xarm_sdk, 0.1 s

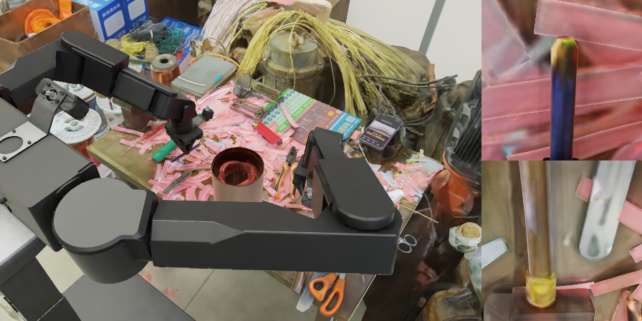R 441 -326 144, -1 0 -100, -26 97 1, 58. L 442 102 27, -1 0 -100, -15 -99 1, 7. Camera -156 -570 930, 54 42 -73, 61 -79 0
right.set_servo_cartesian([440.9, -325.9, 143.7, 179.7, -0.4, -164.9])
right.set_gripper_position(491)
left.set_servo_cartesian([441.8, 101.8, 27.2, 179.7, 0.6, -8.5])
left.set_gripper_position(62)

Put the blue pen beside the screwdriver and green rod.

right.set_servo_cartesian([440.8, -325.8, 143.5, 179.7, -0.4, -164.9])
right.set_gripper_position(496)
left.set_servo_cartesian([446.4, 104.0, 23.9, 179.4, 0.3, -6.4])
left.set_gripper_position(0)
